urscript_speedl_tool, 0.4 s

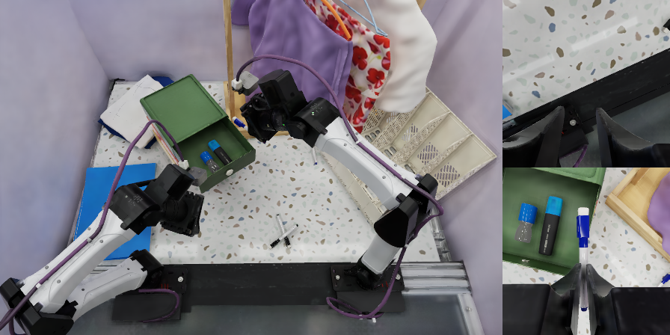R 4 692 489, -57 66 49, 65 -1 76, 8. L -151 809 265, 30 91 28, 92 -19 -35, 36. Camera 973, 1 88 48, 100 -1 0

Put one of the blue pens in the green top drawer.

speedl(in_tool([0.047, -0.079, 0.101, 0.23, -0.15, -0.10]), a=5) # right
rq_move(255) # right
speedl(in_tool([0.007, 0.097, 0.051, -0.27, 0.20, 0.53]), a=5) # left
rq_move(150) # left
